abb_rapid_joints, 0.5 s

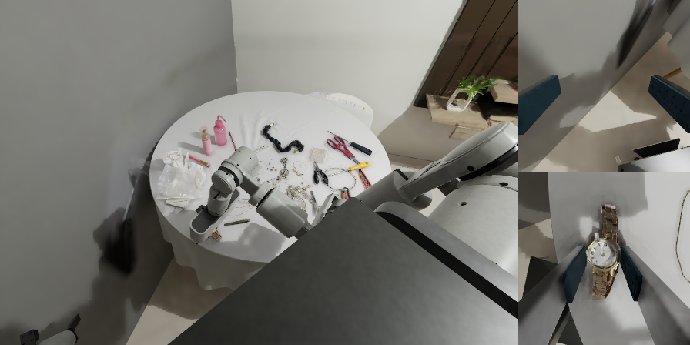R joints -70 96 72 -95 0 98 3, 455 -168 15, 29 9 -95, 28 -96 0, 35. L joints -80 -92 115 -98 19 45 -18, 502 304 -61, 70 -15 -69, -20 -98 1, 94. Torso joints 238. Base. Head -38 47. Camera 47 -38 719, 53 -43 -73, -63 -78 0
T_ROB_R: MoveAbsJ [-70.2,95.5,72.0,-94.9,0.3,97.7,2.8], vmax, fine, tool0;
T_ROB_R: g_MoveTo 35.2;
T_ROB_L: MoveAbsJ [-80.0,-92.5,114.9,-97.9,18.8,45.0,-18.1], vmax, fine, tool0;
T_ROB_L: g_MoveTo 94.0;
Set_torso [238.2];
Set_base [0.0,0.0,0.0];
Set_head [-38.4,47.0];

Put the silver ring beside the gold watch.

T_ROB_R: MoveAbsJ [-70.2,95.5,72.0,-94.9,0.2,97.8,3.2], vmax, fine, tool0;
T_ROB_R: g_MoveTo 50.2;
Set_base [-0.2,0.1,0.0];
